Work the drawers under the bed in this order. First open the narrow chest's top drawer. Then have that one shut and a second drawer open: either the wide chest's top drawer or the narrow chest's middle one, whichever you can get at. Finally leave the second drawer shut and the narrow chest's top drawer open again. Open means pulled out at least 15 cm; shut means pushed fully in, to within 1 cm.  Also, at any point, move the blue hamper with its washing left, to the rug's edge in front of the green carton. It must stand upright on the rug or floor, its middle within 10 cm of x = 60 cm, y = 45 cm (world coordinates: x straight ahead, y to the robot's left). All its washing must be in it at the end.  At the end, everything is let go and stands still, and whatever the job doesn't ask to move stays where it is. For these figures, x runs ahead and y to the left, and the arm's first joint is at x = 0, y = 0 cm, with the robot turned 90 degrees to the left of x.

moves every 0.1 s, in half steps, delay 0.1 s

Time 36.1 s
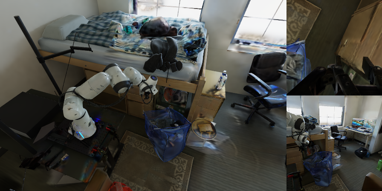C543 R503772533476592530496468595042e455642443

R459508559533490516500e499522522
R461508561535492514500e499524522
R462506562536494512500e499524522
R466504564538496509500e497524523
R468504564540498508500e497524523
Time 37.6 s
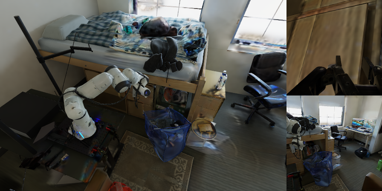C543 R484770572474547584506413550042e452654456

R513520525518520486500e494524518
R514522521515520487500e495524516
R515524517511520486500e493522515
R514526511508520486500e495520514
R514528505505520486500e495520514
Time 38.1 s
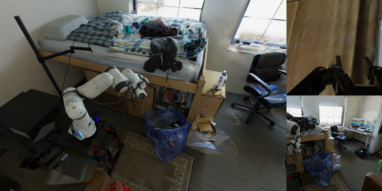C543 R485771580488537592505407537042e450657460

R513530503504518488500e494518511
R511530499501516488500e495516509
R511530496500514490500e497514508
R510528493499512492500e498512506
R509526489498510493500e499510504
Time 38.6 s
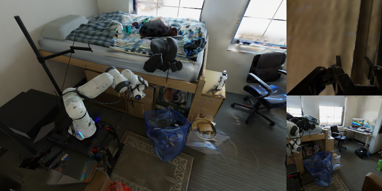C543 R486772583500532595503405532042e449660462

R508526486496508495500e499506502
R505524484495504496500e500504500
R503524482494502498500
R503522482493502500500
R502522481493502500500
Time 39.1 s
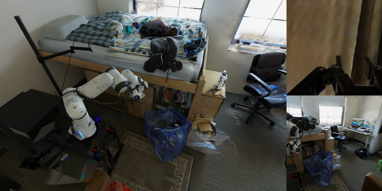C543 R487773583502532595502405532042e449661462

R499520484493502500500
R499516489494502498500
R496510492
R496506495
R498502496
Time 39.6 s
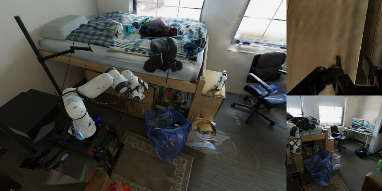C543 R487776581503533594501406533042e449661462

hold
R500496497
R498496499
R498494499
R500494500
R498494499
R498494499
R498496499
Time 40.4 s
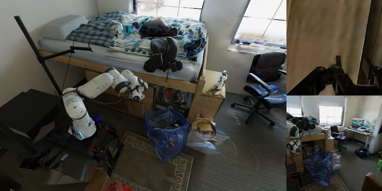C543 R487776581504534594501406534042e449661463

R498496499
hold
hold
hold
hold
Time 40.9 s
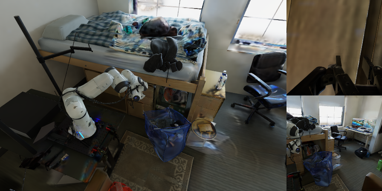C543 R487775581503534594501406534042e449660463

hold
R505504509
R509508517
R512508527
R516508535
R517512541
R514516541
R513522535
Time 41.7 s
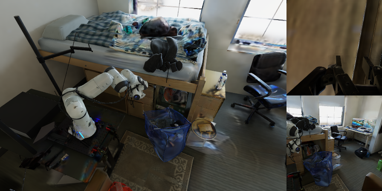C543 R488774584504534594500406534042e448661464

R513526533
R514526528
R513526525
R512524524
R512522524
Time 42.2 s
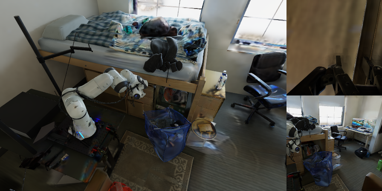C543 R489775587505534594501406534042e447664466

R512518524
R510516523
R510514520
R508512519
R508512519
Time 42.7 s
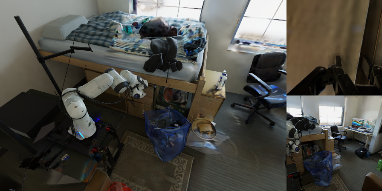C543 R489776588505535594501406535042e446666466

R508512519
R508510516
R509506512
R511502506
R509498502
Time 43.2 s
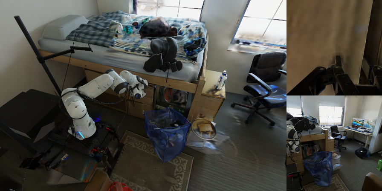C543 R489778590503535594501406535042e445668468

R509494502
R509494502
R507496498
R505498496
R505500496
R505502496
R505502496
R505504496
R505506494
R503510490500500500500
R502516484497500500500
R499524479494500501500
R496534472490502500500
R494544462487502500500
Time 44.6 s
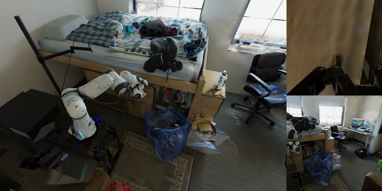C543 R489778590503535594501406535043e445668467

R492550458484502501500
R491556453482502501500
R485556438482502501500
R479556423482502501500
R468556397482502501500
R459556373482502501500
R449556350483500499500
R455556362483500499500
R450556353483500499500
R459556373483502499500
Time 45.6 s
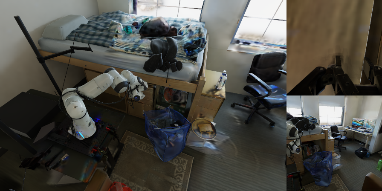C543 R486778582502536593502407536043e448662464

R460556378483502499500
R456556367484502498500
R450556353484504498500
R455556365484504498500
R455556365481502498500
